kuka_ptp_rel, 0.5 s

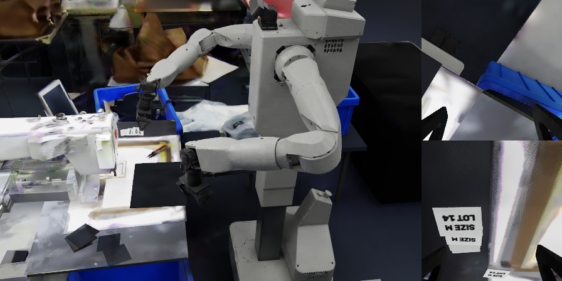R joints -68 -46 85 93 42 38 65, 638 -168 450, 24 1 -97, -2 100 0, 88. L joints 68 86 -89 -114 -16 -24 71, 419 420 474, -3 -3 -100, -57 82 0, 84. Torso joints -162. Base. Head -8 55. Camera 481 1592 1540, -8 -82 -56, -99 10 0

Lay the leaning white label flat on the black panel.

R: PTP_REL {A1 -1.36, A2 -1.92, A3 2.61, A4 -1.51, A5 2.10, A6 1.60, A7 -5.23}
R: GRIP(89.8)
L: PTP_REL {A1 -0.01, A2 0.18, A3 0.00, A4 -0.17, A5 0.05, A6 0.01, A7 0.10}
L: GRIP(85.3)
